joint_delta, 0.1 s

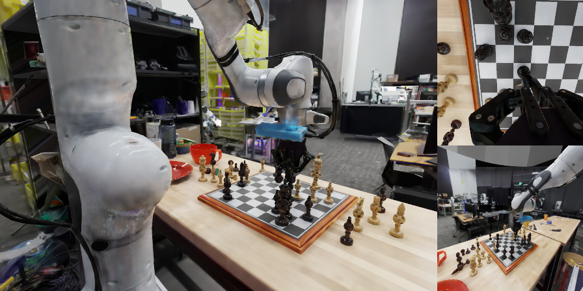R joints 0 -3 -3 -137 0 135 -4, 492 -29 101, 1 0 -100, -1 100 0, 9. Camera -113 -379 365, 65 72 -23, 74 -67 -1

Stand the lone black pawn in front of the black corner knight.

R500475500508496464497491
